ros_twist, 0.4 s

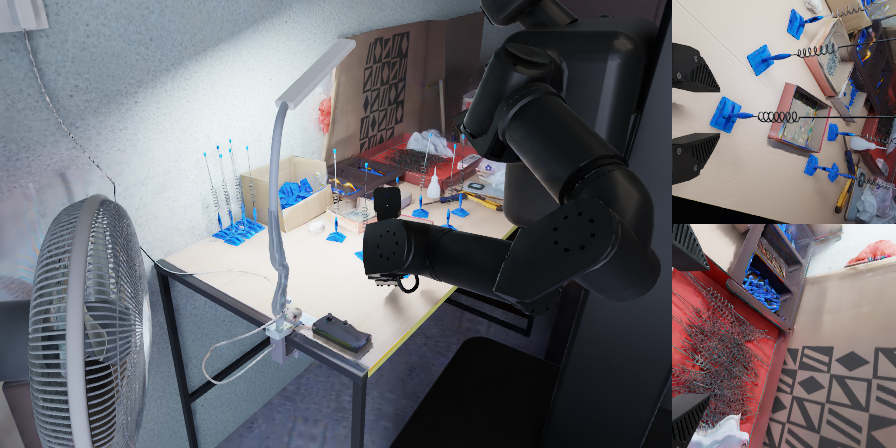R 374 -457 150, 76 31 -58, 37 -93 -1, 108. L 182 182 59, 31 -70 -64, -88 -47 9, 41. Camera -230 981 626, 51 -72 -47, -81 -59 1

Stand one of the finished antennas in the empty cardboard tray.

right_twist: {linear: {x: 0.000, y: 0.000, z: 0.000}, angular: {x: 0.00, y: 0.00, z: 0.00}}
right_gripper: {position: 0.108}
left_twist: {linear: {x: 0.032, y: -0.078, z: -0.026}, angular: {x: -0.01, y: 0.00, z: 0.00}}
left_gripper: {position: 0.030}
